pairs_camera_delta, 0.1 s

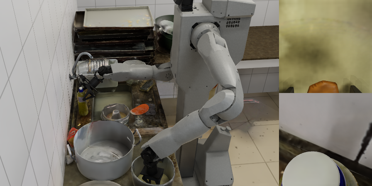R -372 15 2043, -70 71 -2, -52 -48 71, 89. L 73 458 1602, 13 85 51, 90 11 -42, 43. Camera 1315, 0 -83 -56

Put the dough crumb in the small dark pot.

R: position x=+32 y=-32 z=+1 rotation rx=-0.1 ry=-0.2 rz=+0.0 grip=+1 | L: position x=+2 y=-41 z=-29 rotation rx=+0.0 ry=-0.3 rz=+0.1 grip=+1
